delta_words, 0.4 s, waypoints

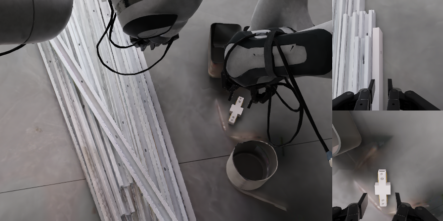R 197 825 427, -7 99 -14, 90 0 -43, 50. L -53 816 596, -28 93 25, 94 21 26, 25. Camera 883, 0 90 43, 100 0 0

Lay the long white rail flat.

R right 0 tipaway 0 L right 3 up 1 away 6 tipaway 1 open 1
